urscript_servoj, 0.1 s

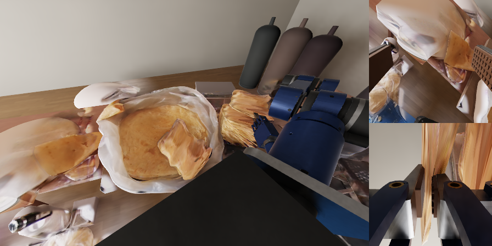R joints -96 27 -149 -67 137 -133, 219 -596 227, 77 -64 -10, 3 18 -98, 6. L joints -93 -64 -143 101 -130 143, 322 531 399, 77 1 -64, 33 -86 39, 75. Torso joints 60. Base. Head -32 44. Camera 9 -31 645, 60 -39 -70, -54 -84 1
servoj([-1.6784, 0.4749, -2.6036, -1.1699, 2.3964, -2.3126]) # right
rq_move(235) # right
servoj([-1.6309, -1.1241, -2.4876, 1.7663, -2.2638, 2.4904]) # left
rq_move(0) # left
set_torso([0.060])
set_base([0.000, 0.000, 0.0000])
set_head([-0.5598, 0.7618])

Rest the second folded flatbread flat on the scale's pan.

servoj([-1.4018, 0.5292, -2.5268, -1.0097, 2.4804, -2.3975]) # right
rq_move(255) # right
